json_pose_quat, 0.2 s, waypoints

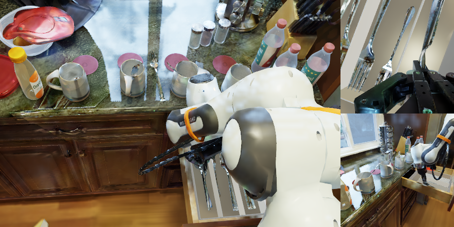R 415 27 112, -32 -19 -93, -52 85 0, 4. Camera -27 197 1091, 54 -4 -84, 7 -99 9
{"arm": {"position": [0.415, 0.027, 0.112], "rotation": [0.181, 0.265, -0.946, 0.050], "gripper": 0.004}}

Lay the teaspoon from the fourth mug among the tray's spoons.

{"arm": {"rotation": [0.180, 0.266, -0.946, 0.049], "gripper": 0.018}}
